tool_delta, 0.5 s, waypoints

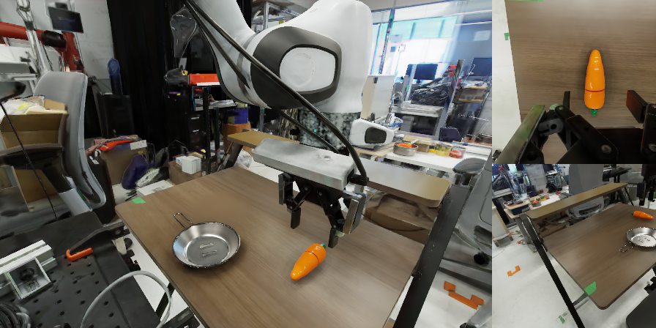R 121 270 348, 0 100 -3, -71 2 70, 72. Camera 356, 0 37 93, 100 -1 0

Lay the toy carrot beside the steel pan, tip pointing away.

R484501523497499498500
